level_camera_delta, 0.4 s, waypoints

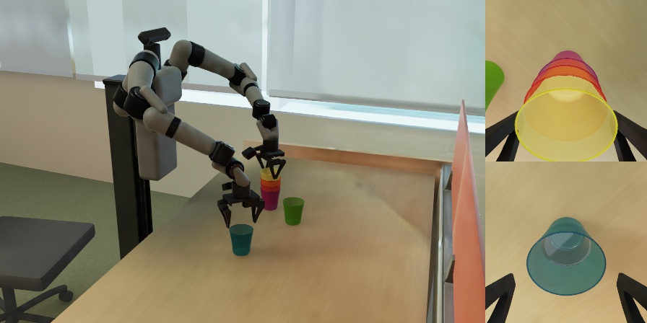R -4 753 1508, 0 100 0, 91 0 42, 89. L 103 718 1846, 0 100 0, -43 0 90, 76. Camera 863, 0 34 94, 100 0 0

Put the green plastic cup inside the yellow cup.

R500500500500500500501 L499479498500500500514
